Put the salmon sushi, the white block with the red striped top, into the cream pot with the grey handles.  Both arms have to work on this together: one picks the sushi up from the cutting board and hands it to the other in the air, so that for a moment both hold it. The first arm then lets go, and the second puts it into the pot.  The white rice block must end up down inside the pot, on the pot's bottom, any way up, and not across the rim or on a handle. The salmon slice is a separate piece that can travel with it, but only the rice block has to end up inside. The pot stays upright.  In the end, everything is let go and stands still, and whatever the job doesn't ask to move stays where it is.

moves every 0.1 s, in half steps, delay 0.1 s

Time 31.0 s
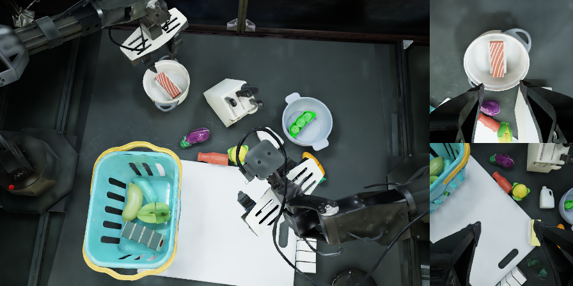C573 R521690291463583542576501565063 L469716364503600495576501565044

hold
hold
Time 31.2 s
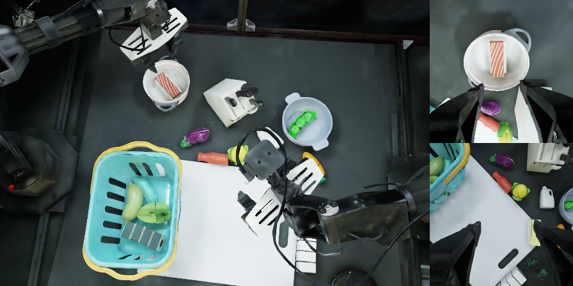C573 R521690291463583542576501565063 L469716364503600495576501565044

hold
hold
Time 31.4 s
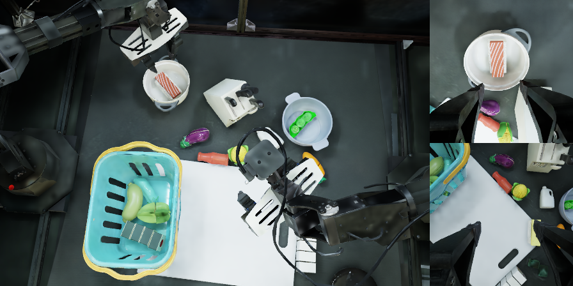C573 R521690291463583542576501565063 L469716363503600495576501565044

hold
hold
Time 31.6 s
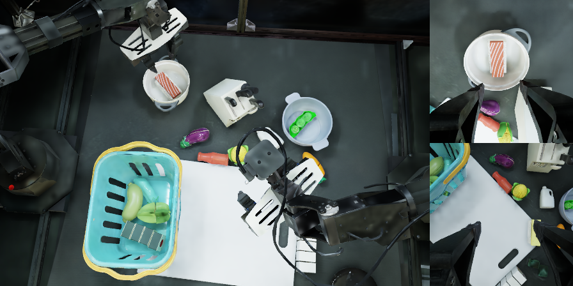C573 R521690291463583542576501565063 L469716363503600495576501565044

hold
hold
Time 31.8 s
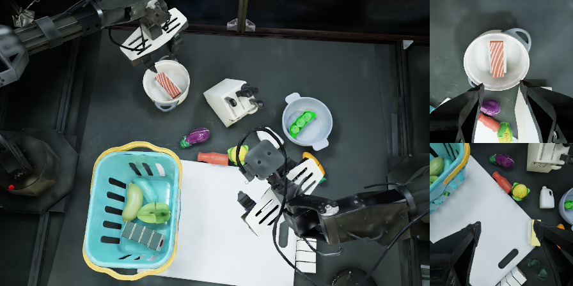C573 R521690291463583542576501565063 L469716363503600495576501565044

hold
hold
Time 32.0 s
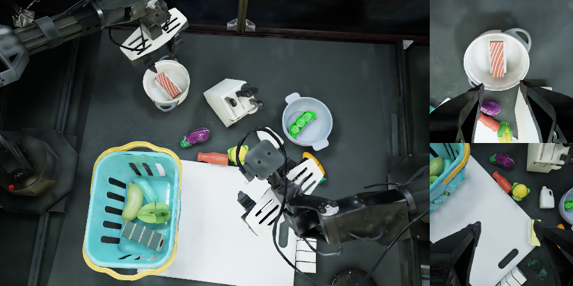C573 R521690291463583542576501565063 L469716363503600495576501565044

done
